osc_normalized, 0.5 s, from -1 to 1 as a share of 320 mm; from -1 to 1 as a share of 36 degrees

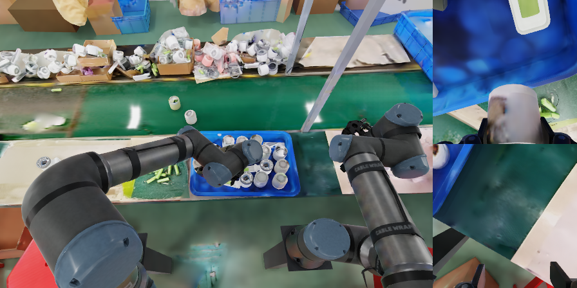R 260 -532 173, 0 0 -100, 51 -86 0, 71. L 322 43 120, 27 58 -77, -90 44 3, 56. Camera -98 -22 975, 51 -1 -86, -5 -100 -2

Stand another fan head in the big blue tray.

[0.000, 0.000, 0.000, 0.000, 0.000, 0.000, -0.62, -0.014, -0.003, 0.005, 0.009, -0.010, -0.022, 0.10]
